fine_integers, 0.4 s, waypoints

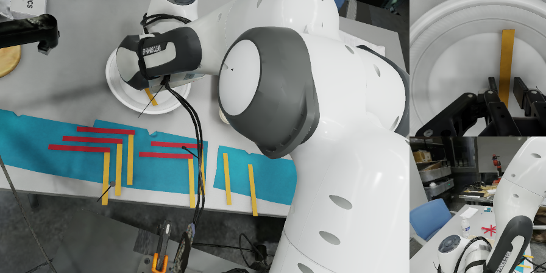R 567 275 18, 0 0 -100, -70 72 0, 27. Camera 53 246 865, 45 -17 -88, 27 -91 31
56736,27543,1777,11834,-29076,-16,2725

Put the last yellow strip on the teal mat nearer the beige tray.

56804,27483,1788,11830,-29073,9,0
